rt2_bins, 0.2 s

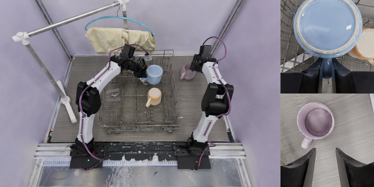R 494 -380 150, 63 -17 -76, -31 -95 -4, 42. L 422 -39 190, 13 -81 -58, -98 -18 2, 15. Camera -164 -9 970, 50 0 -87, -1 -100 -1

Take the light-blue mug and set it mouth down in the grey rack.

0 131 125 125 123 129 127 135 128 128 128 128 128 128 255
